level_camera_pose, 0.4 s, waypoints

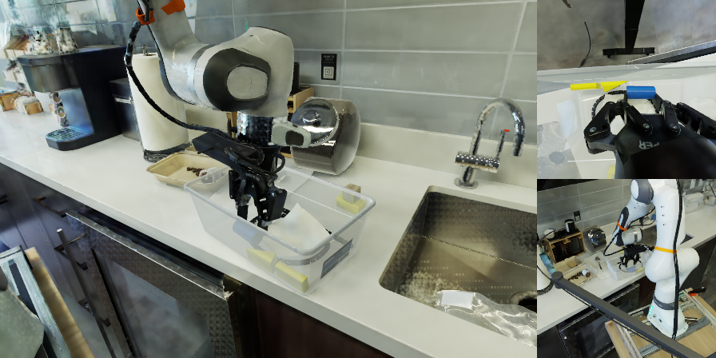R -53 366 527, -16 98 -14, -66 0 75, 59. Camera 419, -3 45 89, 100 6 0
R487592382484598486434500575059

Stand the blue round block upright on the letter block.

R501590381485598485431501572019
